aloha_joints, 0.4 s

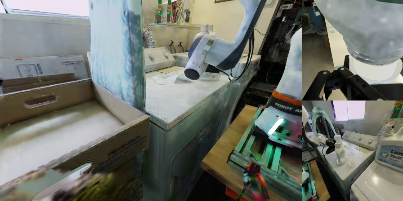R joints 19 6 3 -154 -90 67 159, 396 -145 224, 23 -91 36, 97 24 -2, 73. Camera 49 639 247, 66 -59 -46, -67 -74 -1
[0.333, 0.111, 0.049, -2.696, -1.565, 1.163, 2.768, 0.82]

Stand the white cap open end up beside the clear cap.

[0.330, -0.129, 0.049, -2.758, -1.636, 1.182, 2.556, 0.37]
